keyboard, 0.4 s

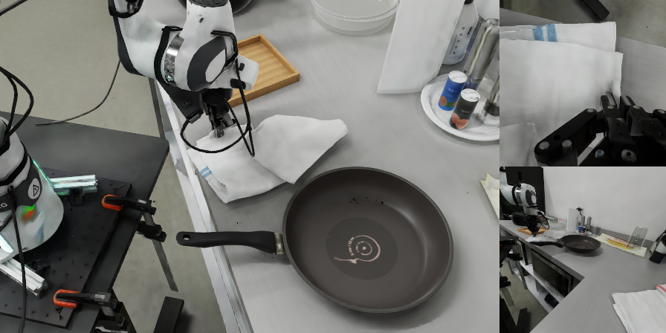R -72 844 792, 0 100 1, -51 -1 86, 9. Camera 870, 0 77 63, 100 0 0

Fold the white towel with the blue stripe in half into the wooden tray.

> a26 r21 w33 i3 j2 x9
